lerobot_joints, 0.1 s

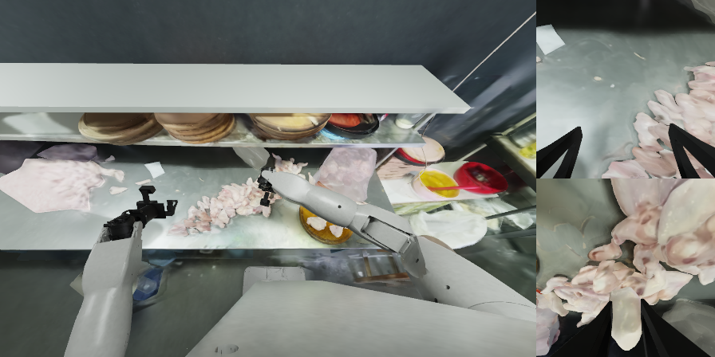R joints -39 -20 69 91 66 11 88, 529 40 124, 27 -12 -95, 29 96 -4, 28. L joints -29 26 29 -113 21 48 19, 420 523 182, 71 1 -71, 1 -100 -1, 89. Torso joints -73. Base. Head 0 58. Camera 161 62 822, 52 0 -85, 1 -100 1
{"right_j1.pos": -38.7, "right_j2.pos": -19.6, "right_j3.pos": 69.0, "right_j4.pos": 90.6, "right_j5.pos": 65.5, "right_j6.pos": 11.0, "right_j7.pos": 87.7, "right_grip.pos": 31, "left_j1.pos": -29.2, "left_j2.pos": 25.9, "left_j3.pos": 28.6, "left_j4.pos": -112.7, "left_j5.pos": 20.6, "left_j6.pos": 47.7, "left_j7.pos": 19.1, "left_grip.pos": 99, "t1.pos": -73.2, "forward.pos": 0.0, "left.pos": 0.0, "turn_left.pos": 0.0, "pan.pos": 0.0, "tilt.pos": 58.3}

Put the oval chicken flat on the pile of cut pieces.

{"right_j1.pos": -38.9, "right_j2.pos": -13.8, "right_j3.pos": 70.9, "right_j4.pos": 87.8, "right_j5.pos": 69.3, "right_j6.pos": 6.4, "right_j7.pos": 90.0, "right_grip.pos": 24, "left_j1.pos": -29.2, "left_j2.pos": 25.9, "left_j3.pos": 28.6, "left_j4.pos": -112.7, "left_j5.pos": 20.6, "left_j6.pos": 47.7, "left_j7.pos": 19.1, "left_grip.pos": 99, "t1.pos": -73.2, "forward.pos": 0.0, "left.pos": 0.0, "turn_left.pos": 0.0, "pan.pos": 0.0, "tilt.pos": 58.4}
